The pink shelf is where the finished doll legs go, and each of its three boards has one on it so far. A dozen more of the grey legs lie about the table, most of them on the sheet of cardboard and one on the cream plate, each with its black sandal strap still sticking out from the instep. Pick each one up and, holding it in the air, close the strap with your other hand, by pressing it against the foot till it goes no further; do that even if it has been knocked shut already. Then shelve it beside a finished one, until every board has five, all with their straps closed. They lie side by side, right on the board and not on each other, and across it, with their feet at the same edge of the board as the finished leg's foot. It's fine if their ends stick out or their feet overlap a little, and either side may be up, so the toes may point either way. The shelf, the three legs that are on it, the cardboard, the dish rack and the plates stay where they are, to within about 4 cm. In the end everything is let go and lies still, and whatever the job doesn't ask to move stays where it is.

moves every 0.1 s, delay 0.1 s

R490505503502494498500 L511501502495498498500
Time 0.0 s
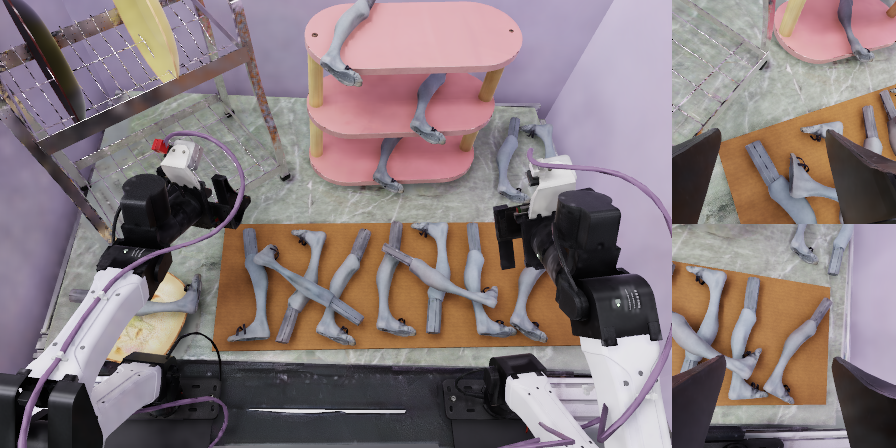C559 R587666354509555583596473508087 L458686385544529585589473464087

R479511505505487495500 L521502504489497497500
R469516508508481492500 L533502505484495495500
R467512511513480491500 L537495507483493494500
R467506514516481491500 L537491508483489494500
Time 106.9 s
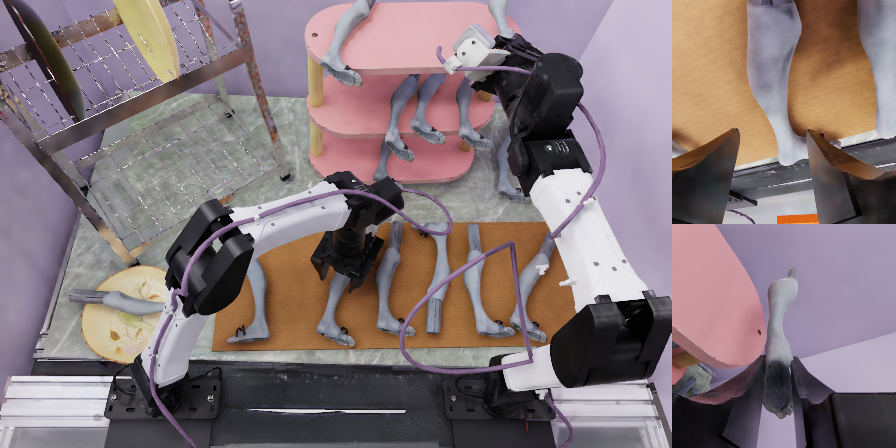C559 R577627421486497599545411504021 L510720355501600504589500454057

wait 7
R498503500504500501490 L499513501
R497507501507501502490 L499524503
R497508501507501503490 L498526503
R496519503504501502490 L498527503
R498521503501501501490 L500525503
R498523503 L500525502
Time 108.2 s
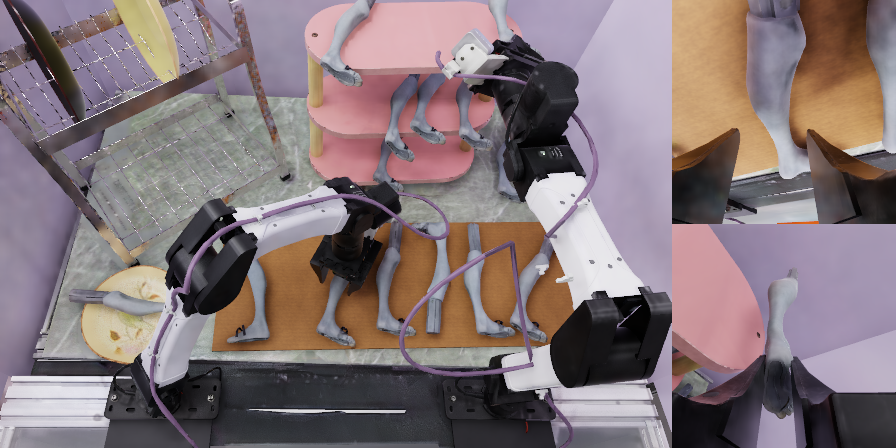C559 R577629422486492599546411499021 L510724355502600504589500455057

R497525504 L499524501
R497526504 L499521500
R497524503 L498518500
R498522502498500501490 L498516500
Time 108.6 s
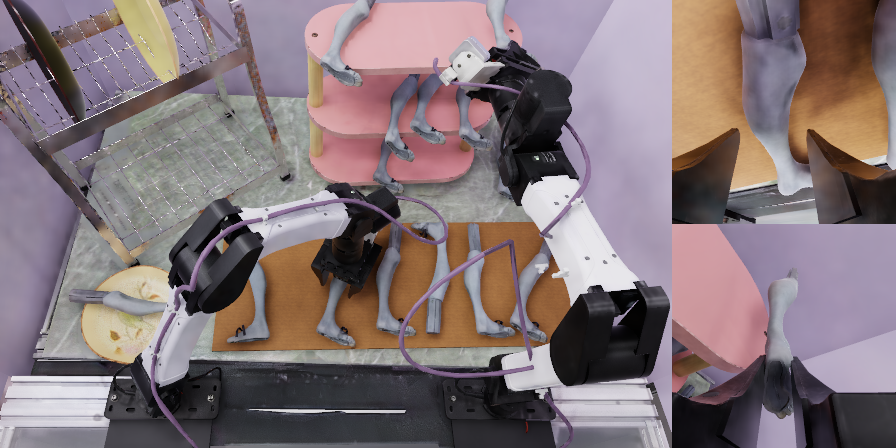C559 R577633423486491599546411499021 L511728356503600504589500455057

R498520501 L497515499
R498521501497500501490 L497513499
R497522501497500500490 L496512499498500503500
R497521501497500500490 L496511498498500503500
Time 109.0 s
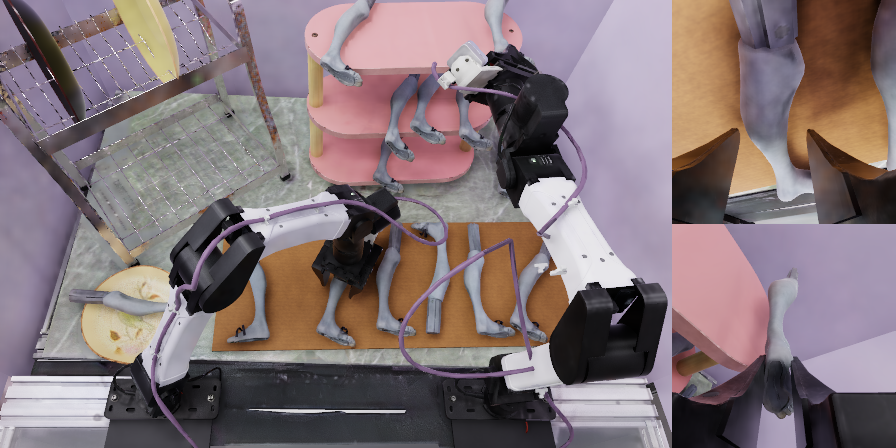C559 R577635423486491599546411499021 L511729356503600505589499455057

R497519501497500501490 L496511499498500502500
R498517500 L496510499
R498515500 L497508499
R498515500 L497506499
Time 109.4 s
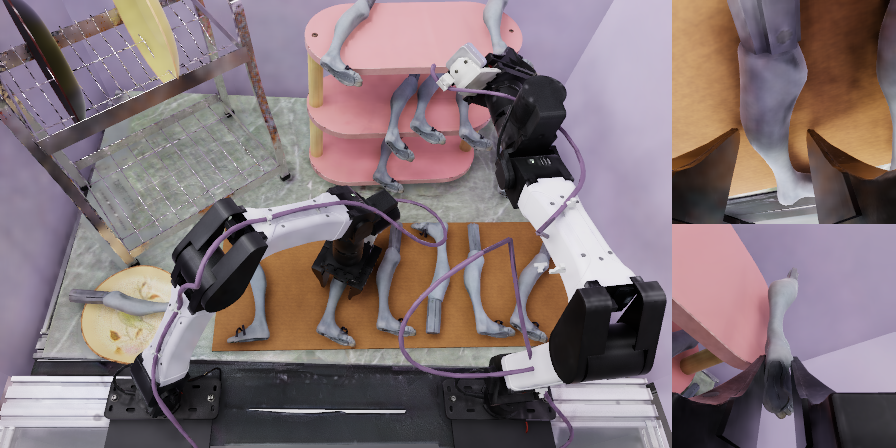C559 R577636423486492599546411500021 L510731356502600504589500455057

R497515500 L498504499
R498513500
R498508500
R499502499
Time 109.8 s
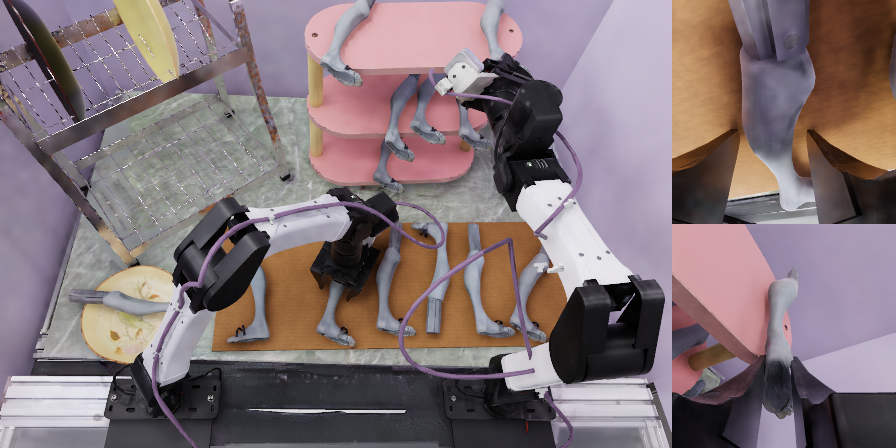C559 R577639423486494599546411501021 L510732356501600503589500455057

hold
hold
hold
hold
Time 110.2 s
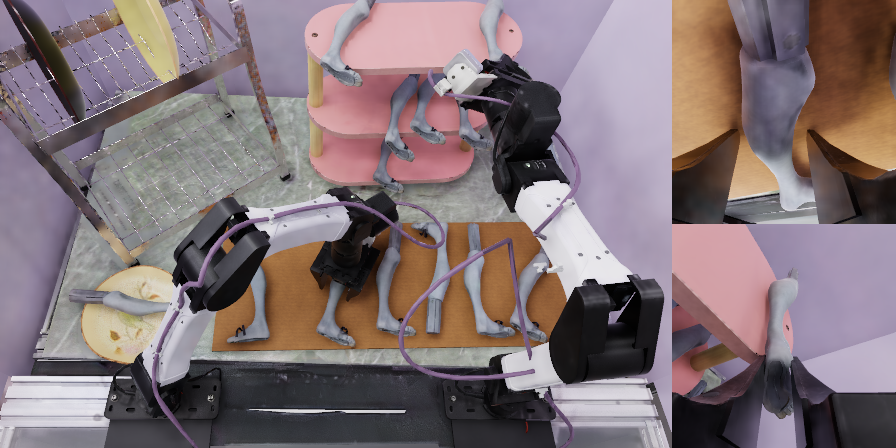C559 R576640423486494599546411501021 L510732356501600503589500455057

R500501500500500499540 L501499500500500500460
R500501500500500499540 L501499500500500500460
R500501500500500499540 L500499500500500501460
R500504500498500499511 L500499500500500501471
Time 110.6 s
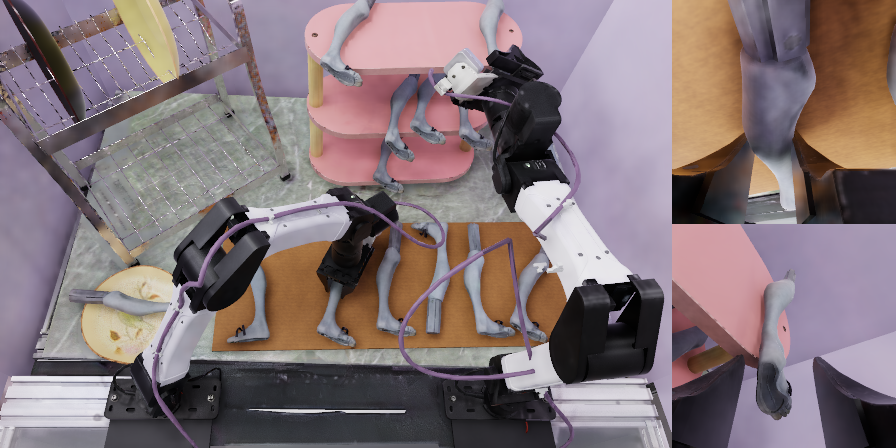C559 R576639423486492599547412499059 L510732355502600503589500455029

R500505500498500499507 L500499500500500501471
R500505500 L500499500500500500471
R500505500
R500505500
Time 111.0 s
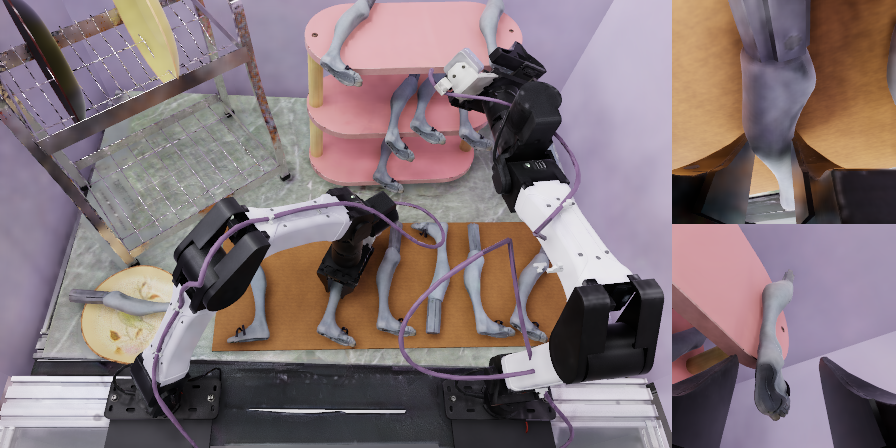C559 R576638423486492599547412499067 L510732355502600503589500455029

R500505500
R501506494 L501494500
R502506487 L501488501
R503505476 L501479501
R504498467500500500500 L501470501
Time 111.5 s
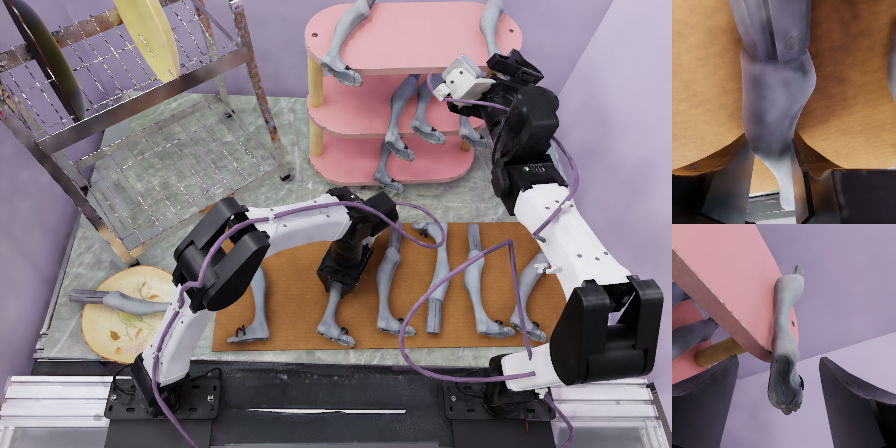C559 R577643422486496599546411502067 L510732355502600502589500455029

R502495459 L500463503501499499490
R499496455503500499500 L498458503501497499490
R498502461 L497459503501497499490
R490509466501498498500 L494462506501494499490
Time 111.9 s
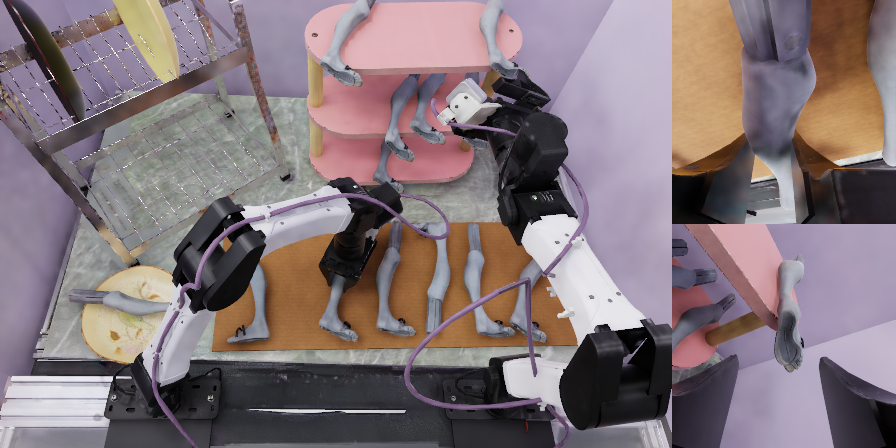C559 R576643409486495599545411502067 L511726356501600502589500455029

R484513470501497497500 L492466510502491498490
R477518469501495497500 L491468512502488498490
R483511477501496498500 L493472510502490497490
R483506479503496498500 L494472512503489496490
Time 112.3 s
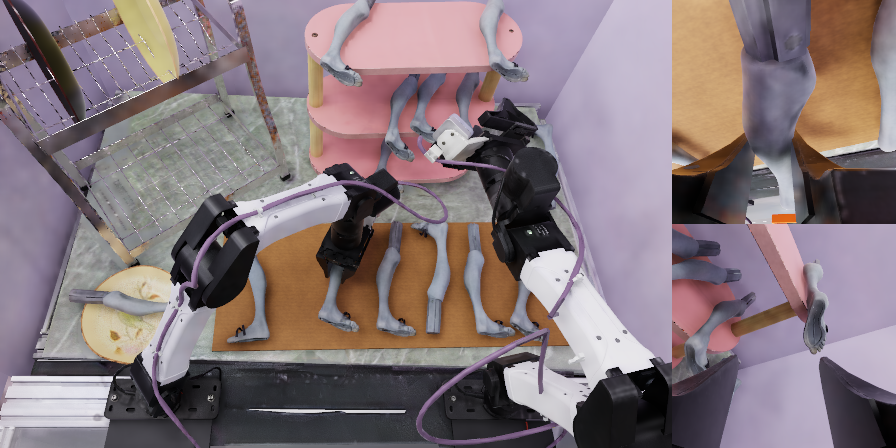C559 R570649399480497598542410505067 L509721359500600502592500460029

R481506479503496498500 L495474513503489496490
R475514475503495497500 L495474515503487496490
R478509479503495498500 L497474514504488495490
R483505482504496499500 L496477513503488496490
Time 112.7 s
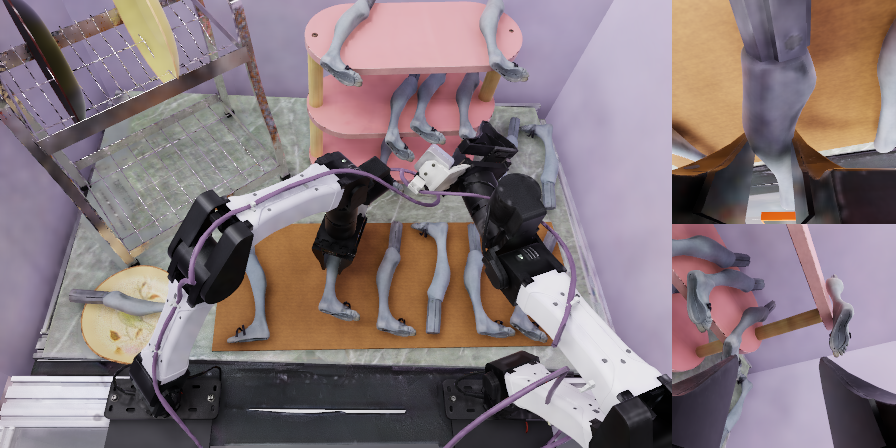C559 R562656392473499596538408510067 L507718363501600502595500468029

R485503484505496499500 L496479511503488496490
R481507481504495499500 L496478513503488496490
R476509479504494499500 L496479515503487496490
R476509477504493499500 L495479517503486495490
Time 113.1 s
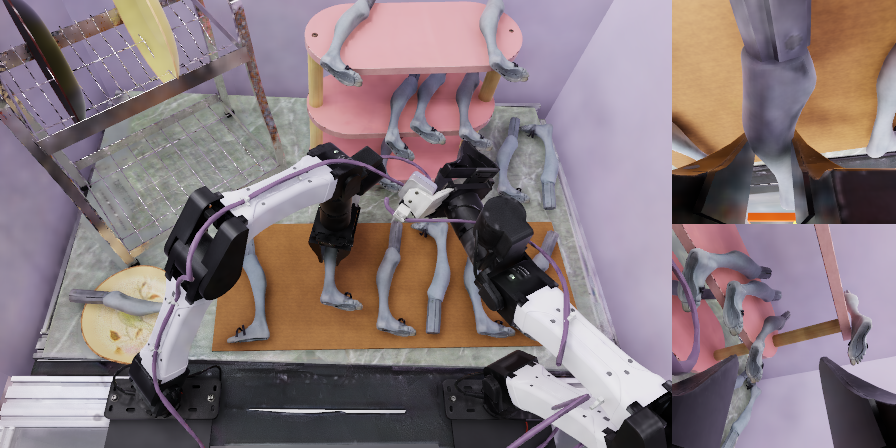C559 R555661386466500594534407512067 L506717367502600503597499477029

R476510476505494499500 L495480518503485496490
R476511475505494499500 L494482518503485496490
R483505482505496500500 L497484514503488496490
R484504482505496500500 L496486513502487496490
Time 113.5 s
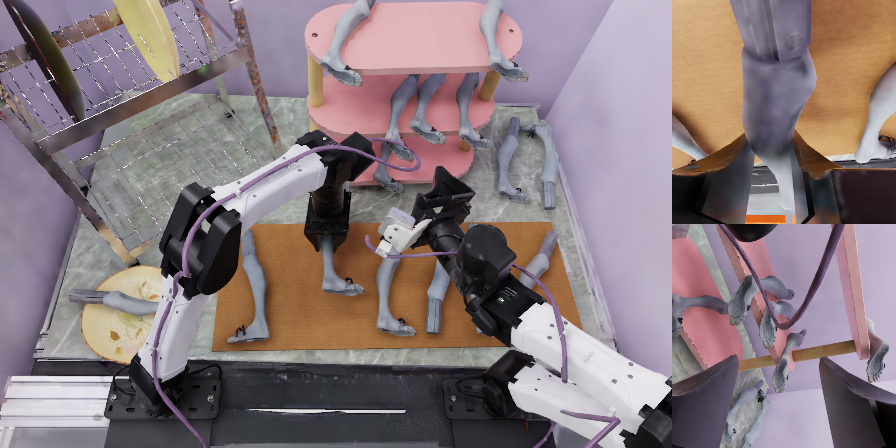C559 R545669377456502590529406516067 L504714372503600505599497489029

R484505481505496500500 L496487514502487496490
R480509476504494500500 L495486517503485496490
R483506480504494500500 L497486515503487496490
R485506481504495501500 L497486515502487496490
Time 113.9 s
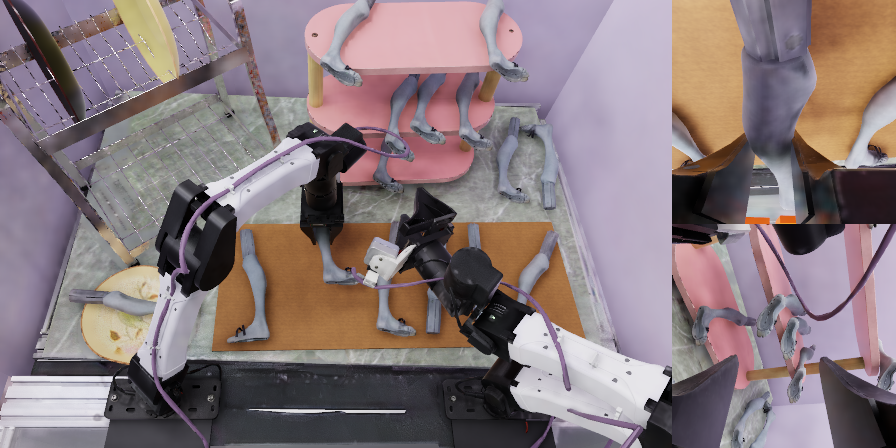C559 R538675370449504586523404518067 L502713376504600506600496500029

R484506480504495501500 L497486515502486496490
R480511476503494500500 L496485517502485496490
R482507480503495501500 L496489514501487497490
R484509483502495500500 L495488511501486497490
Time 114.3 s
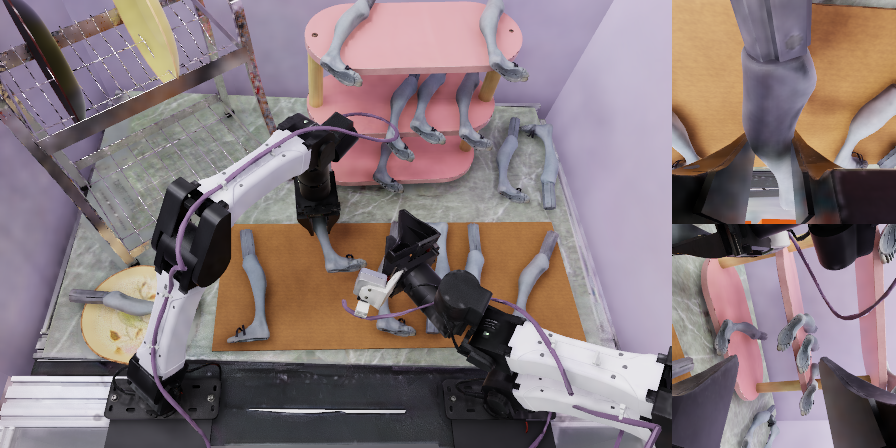C559 R531681362441505581518403519067 L500711380506599509599493511029

R484511483502495500500 L496487508500486497490
R482514481502494499500 L496486507500486497490
R481513482502494500500 L496484507500486496490
R484508491502496501500 L498480503500487495490
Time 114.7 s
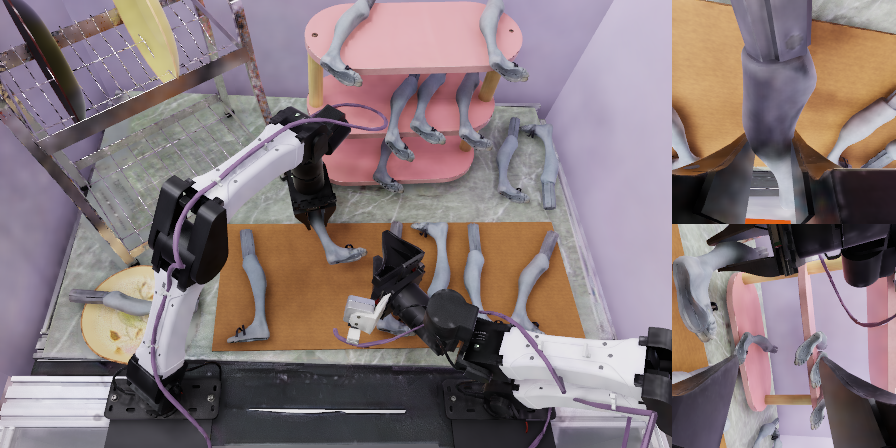C559 R525688355435508576511403520067 L499710383506599509597492522029

R486502498502498503500 L499478498500488495490
R487499502502499504500 L500475495500490495490
R488498501502498504500 L501472494501491495490
R489496501502498504500 L500471495502492495490
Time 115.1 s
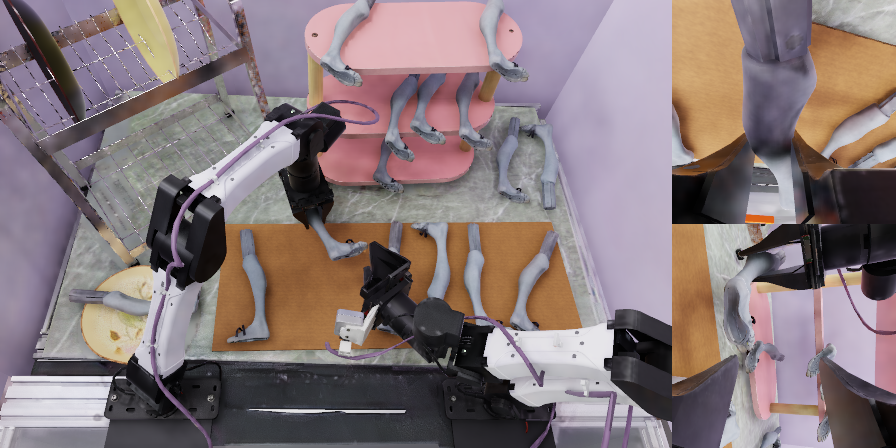C559 R521693354433511574506402521067 L498709383505600507595493531029

R490494500502498504500 L500468496503493494490
R489495500501497504500 L500467497504493494490
R488496499501497504500 L500467497504494494490
R487496499501497504500 L499468497503494494490
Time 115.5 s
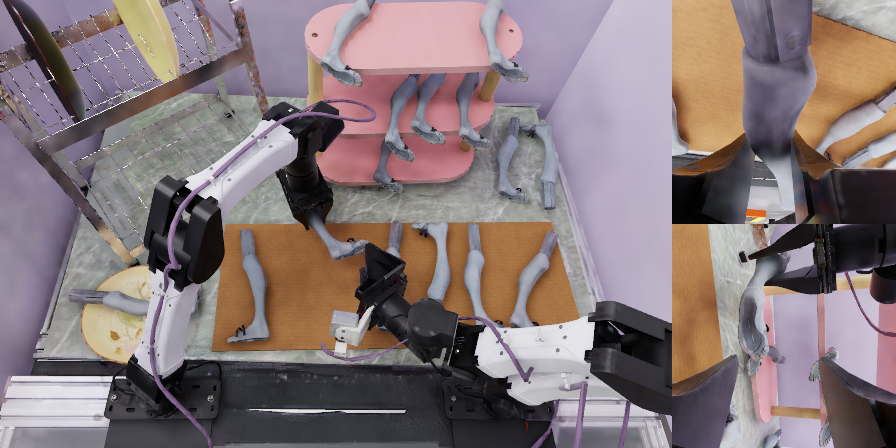C559 R520695354433512573505402520067 L498707381506600506593492535029

R489494499501497504500 L499472497503495495490
R491491499501497505500 L500474498503495495490
R492488500502497505500 L500475499504496495490
R493488500502498505500 L501476500504497495490
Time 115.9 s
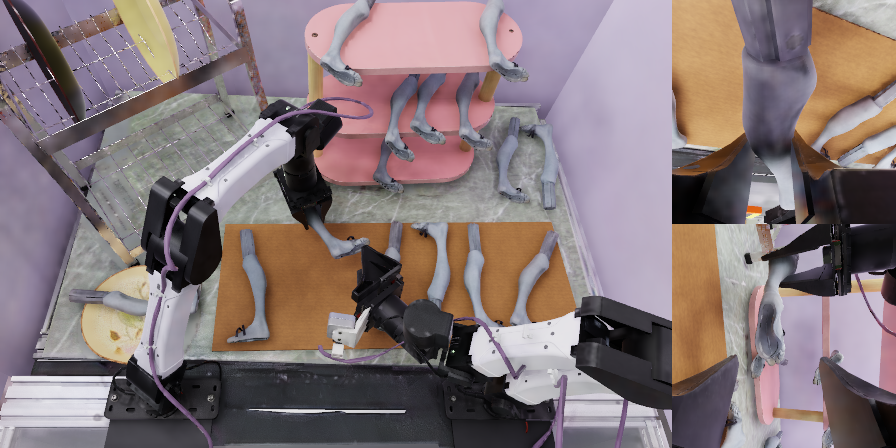C559 R519696354433513573504402521067 L497706381507600505592492537029

R493489500501498505500 L501476500504497496490
R493490500501498504500 L500477500504497496490
R494491500501498504500 L500478500504498496490
R495492500501499503500 L500484500503498497490
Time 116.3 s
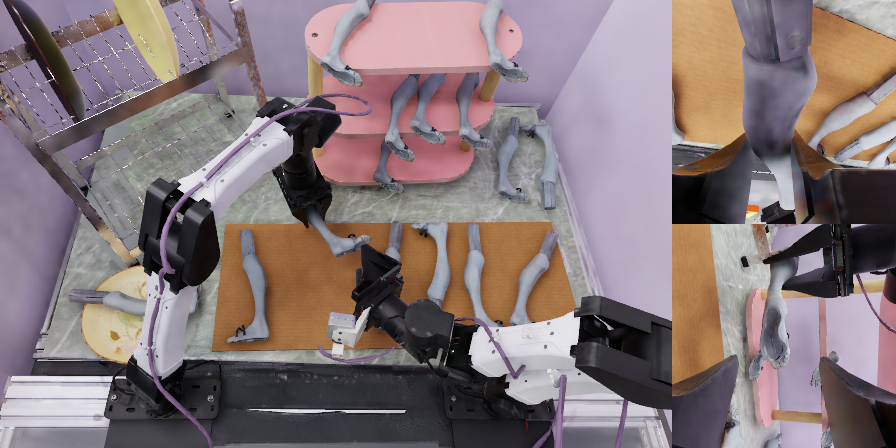C559 R518695354432511572506402520067 L497702381508599507592489539029

R496493500 L500493501
R497494501 L501502501
R498495501 L501507500
R498496501 L500507500
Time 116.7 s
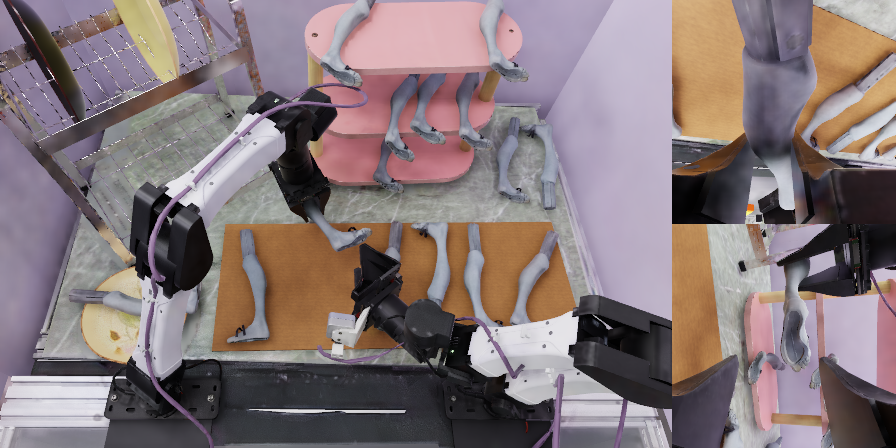C559 R517694354431509572507402520067 L497698380511599510591486540029

R499498501 L501507501
L501507500
L501507501
L501507501
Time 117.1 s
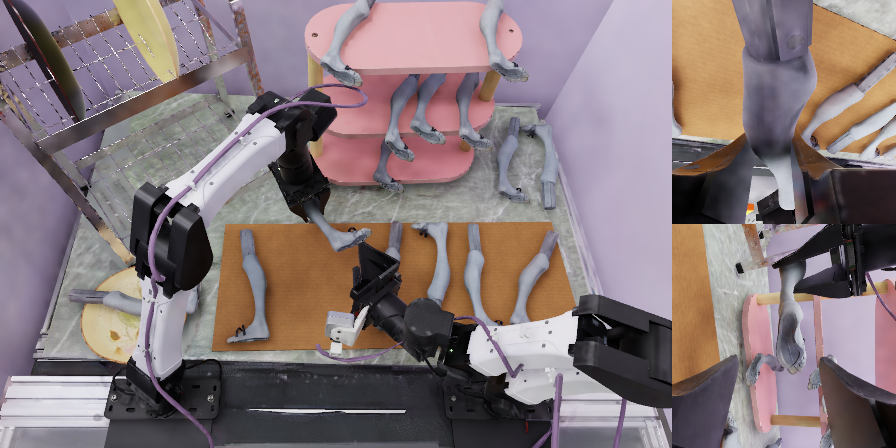C559 R517694354431509572508402519067 L497698380511599510591486540029

L500506500
L500505500
L500503500
hold
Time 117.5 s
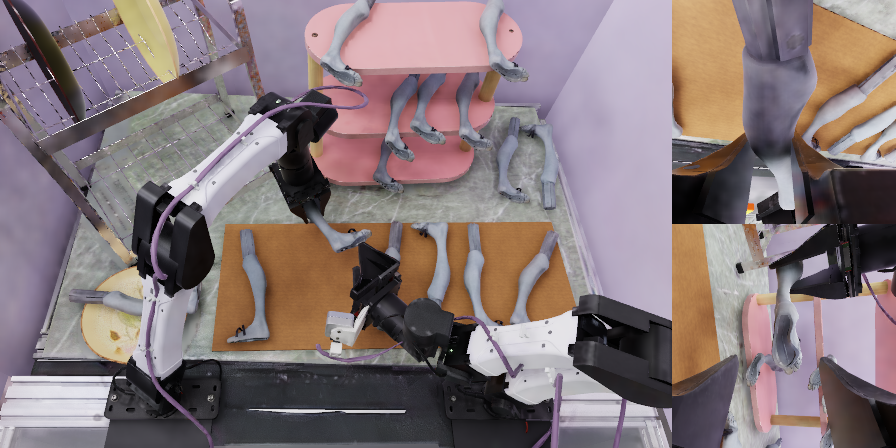C559 R517694354431509572508402519067 L497699380510599509591487540029

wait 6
R494497504500500502500
R488495508500500504500
R489495507500500504500
R489495509500500504500
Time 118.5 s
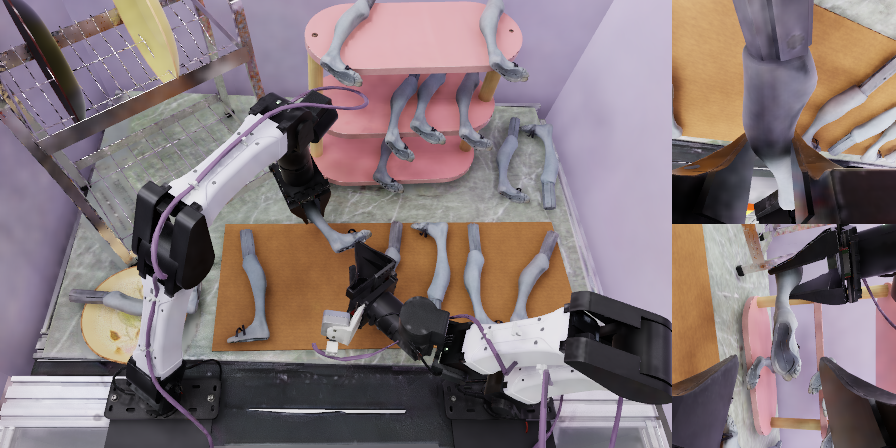C559 R514694355431509572508402519067 L497699380510599509591487540029

R492496510500500503500
R493497510
R494499509
R495499507
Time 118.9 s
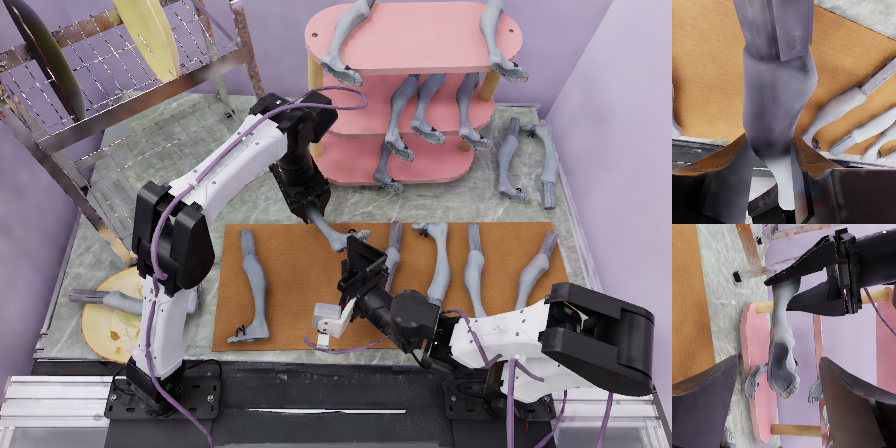C559 R511693358431508572509402519067 L497699380510599509591487540029

R494499508
R496499507
R496499507
R496499507499501501500
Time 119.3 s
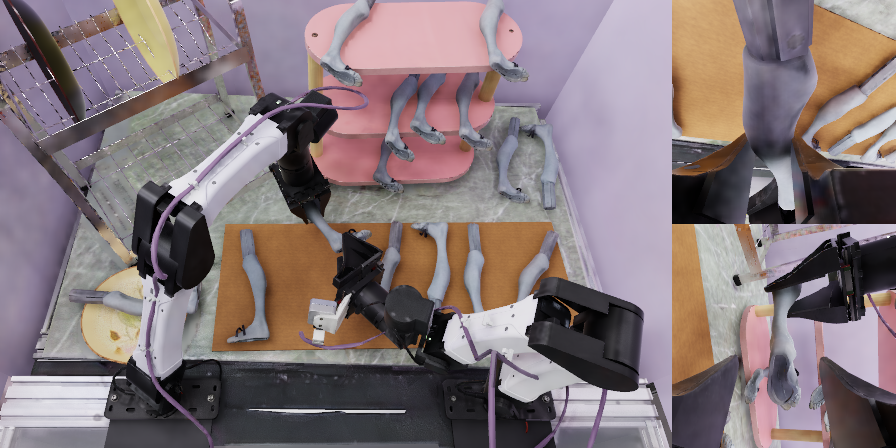C559 R510694359431508572509402519067 L497699380510599509591487540029

R497499506
R499500504
R502502503
R503504503
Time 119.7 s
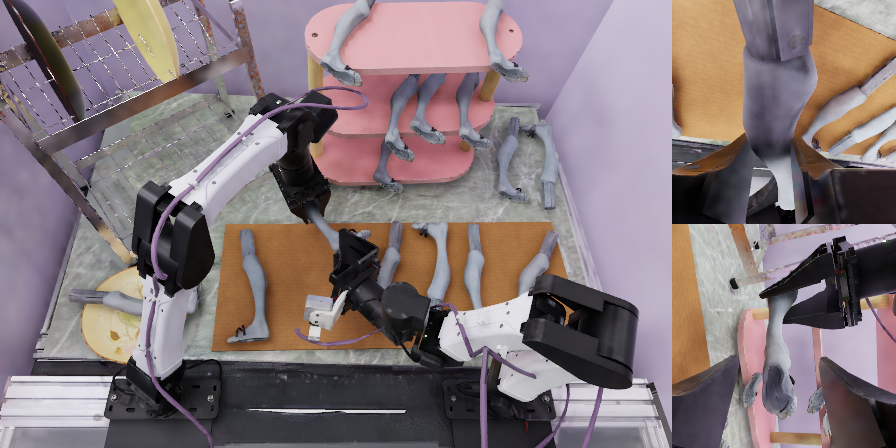C559 R508693360431507572510402519067 L497699380510599509591487540029

R503504503499501500460
R503504502499501500460
R502503501499501500460
R502501500499500501470
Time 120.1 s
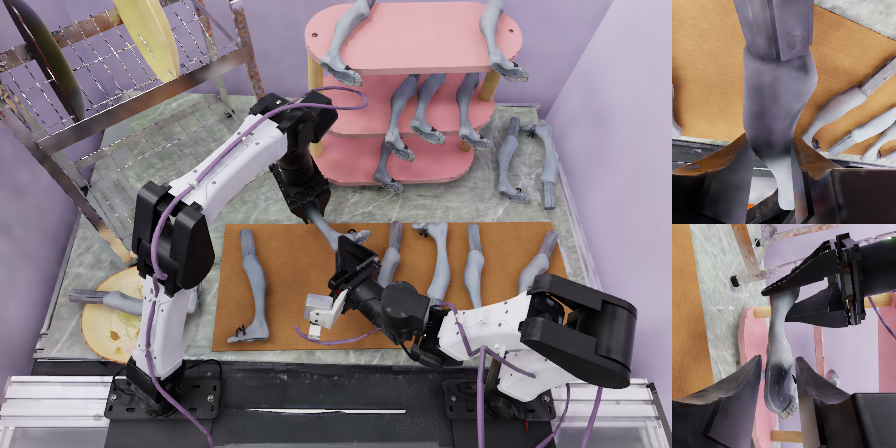C559 R508693361431507572510402519027 L497699380510599509591487540029

R502502500499500501475
R502502500499500500479
R502502500499500500480
R502502500499500500480
R502502500
R502502500
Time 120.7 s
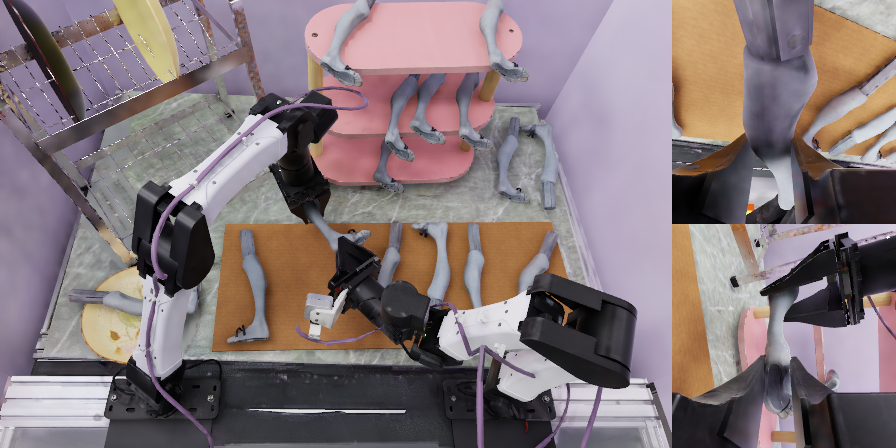C559 R508693361431507572510402519020 L497699380510599509591487540029

R502502499
R502502500
R502501499
R502501499
R502502499
R501502499
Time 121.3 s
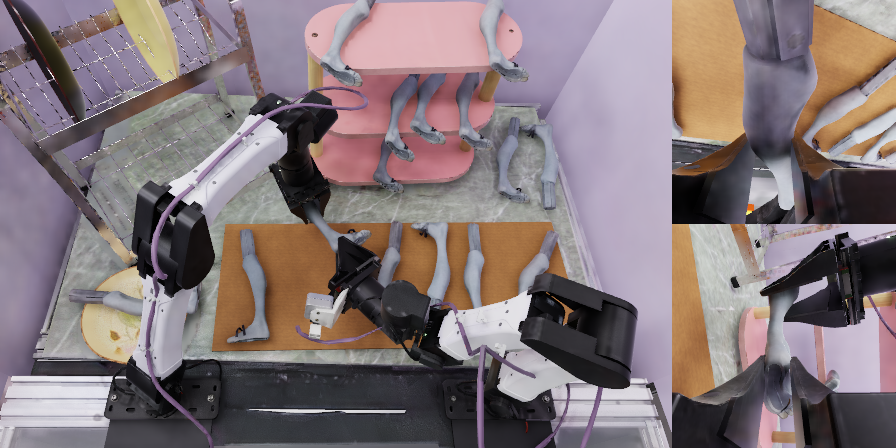C559 R508693361431507572510403520020 L497699380510599509591487540029

R501502499
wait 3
L500499500500500500540
L500499501501500500540
L504500498501500500540
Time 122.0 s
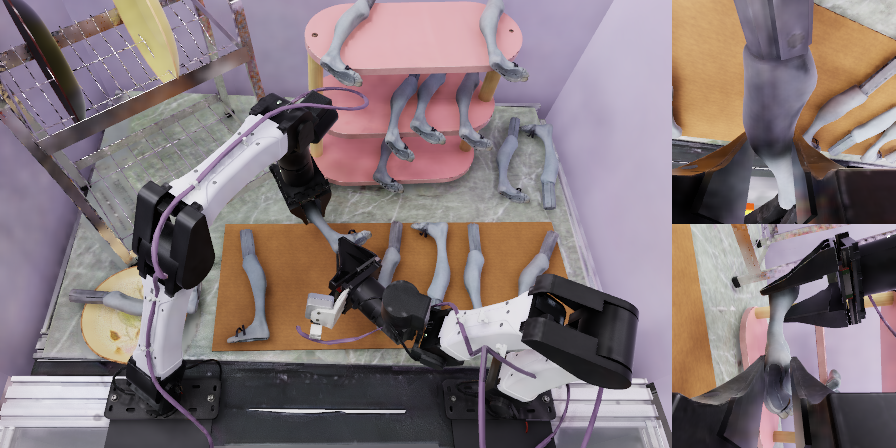C559 R509694361431508572510403521020 L497699380510599508591487540048

R498495501 L508500494501500500507
R497492501 L513501489
R497492501 L516501484
R497492501 L515501483501500500500
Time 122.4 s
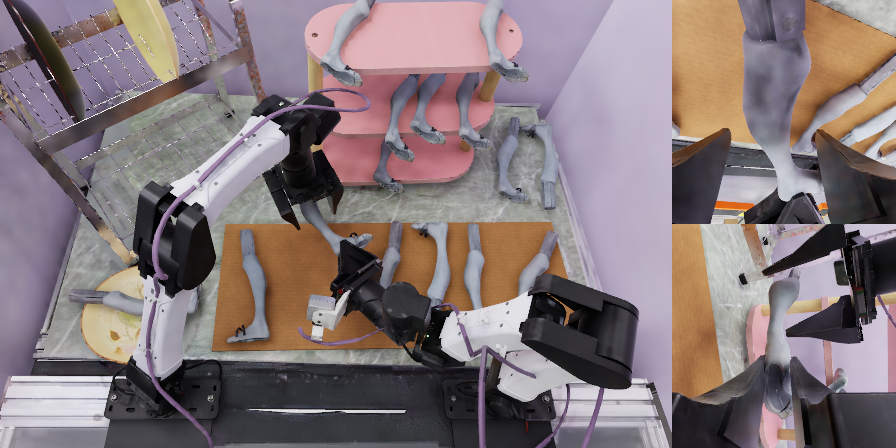C559 R509696361431510572509403522020 L499700379510599508591487539071

R497493501 L512499486
R497493501 L509495490502499499500
R497493501 L507493492503499498500
R497493501 L506491492503499498500
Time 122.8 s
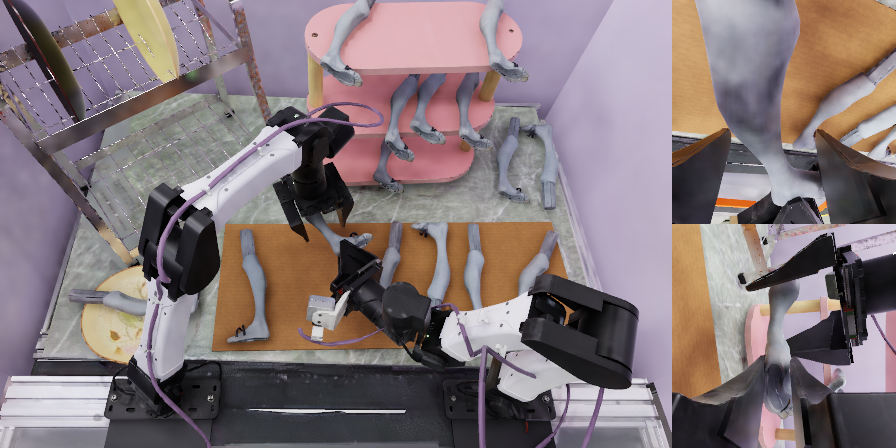C559 R509696361431510572508403522020 L503703374509599506592489538071

R497493501 L506491492503499499500
R497494501 L506490492503499499500
R498495501 L506490491503499499500
R499497500 L504490493503499499500
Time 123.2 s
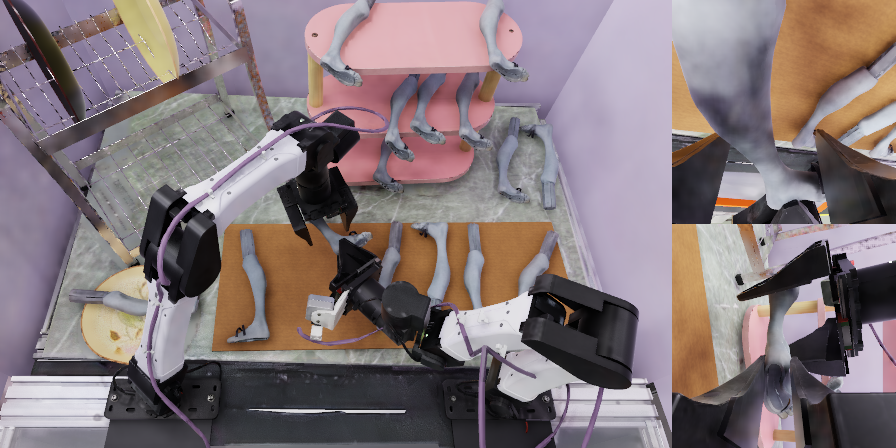C559 R509695361431509572509403521020 L505703372510599506592489537071

L502490495503499499500
L500490497503498499500
L499490498503498499500
L499490498503498499500
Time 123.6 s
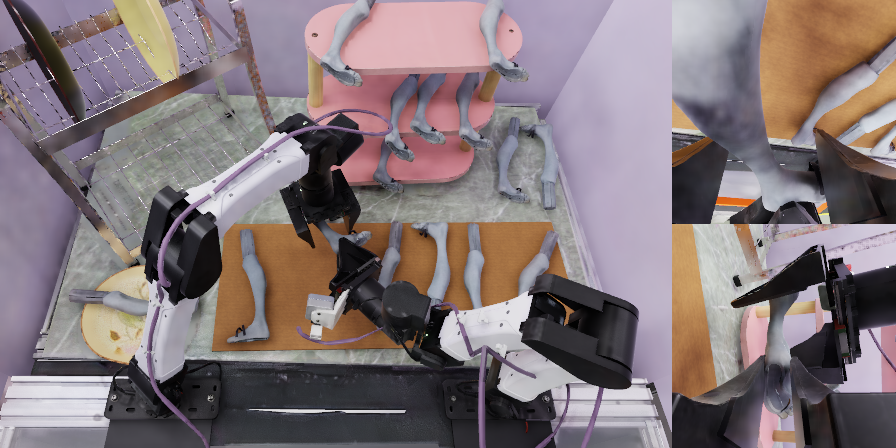C559 R509694361431508572510403520020 L506703371510599505593489536071

L499490498503498499500
L499491499503499499500
L499494500
hold
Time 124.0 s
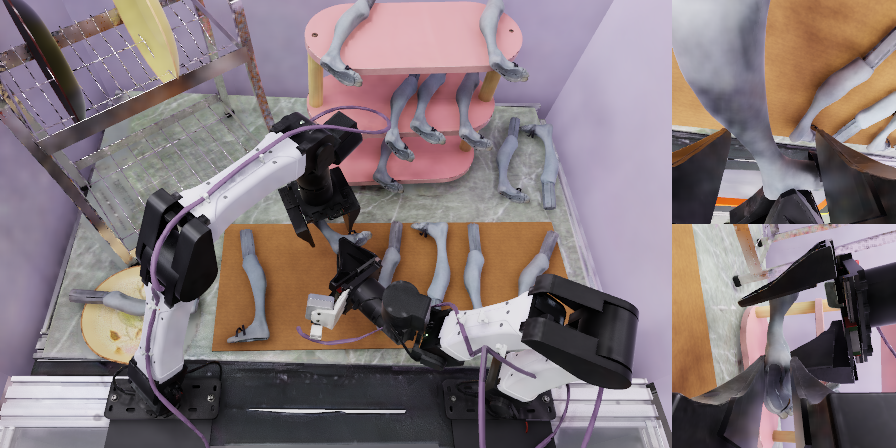C559 R509694361431508572510403520020 L505700371511599508592487537071

L499503501
L500503500
L500503500
L500502500
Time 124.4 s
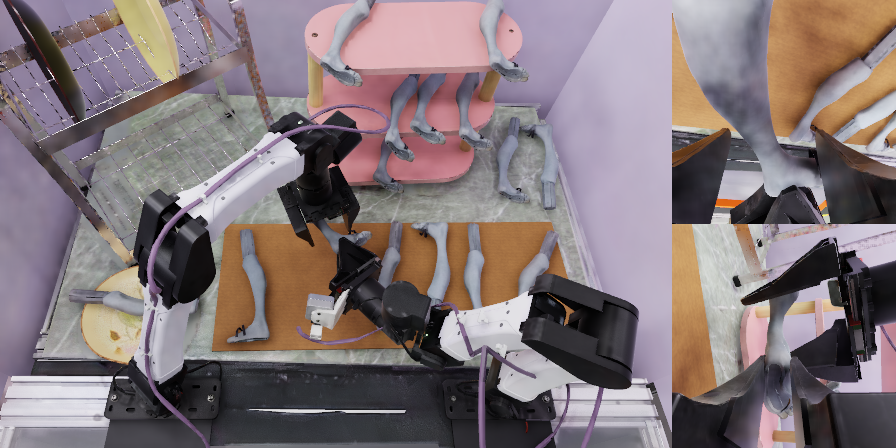C559 R509694361431508572510403520020 L505700371511599509592487537071

L500502500
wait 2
L502503497
L503504494
L503504492
L503502492
L503498491
L503496488
